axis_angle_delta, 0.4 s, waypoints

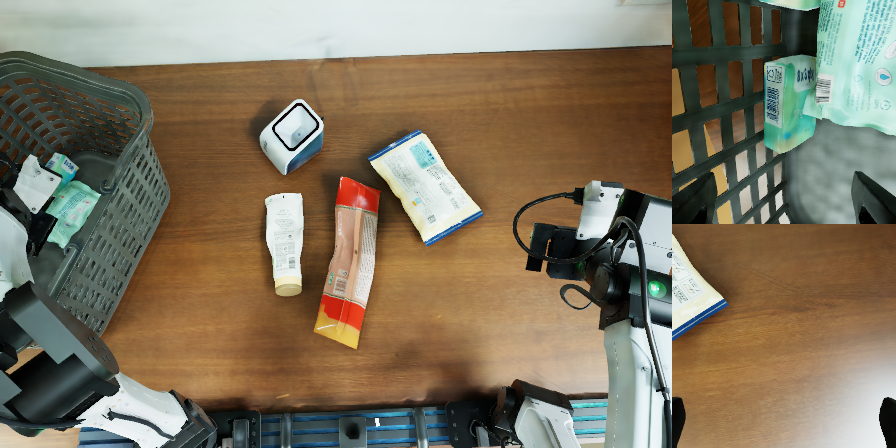R 245 -325 214, 54 -13 -83, -16 -99 4, 97. L 339 543 143, 27 45 -85, -31 -80 -52, 68. Camera 15 30 919, 36 -2 -93, -5 -100 0

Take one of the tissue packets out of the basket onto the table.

right position: 0.0 0.0 0.0; rotation: 0.85 0.38 -0.37 0.1
left position: -0.5 0.8 -2.5; rotation: -0.29 0.72 0.64 1.7; gripper: 6.7
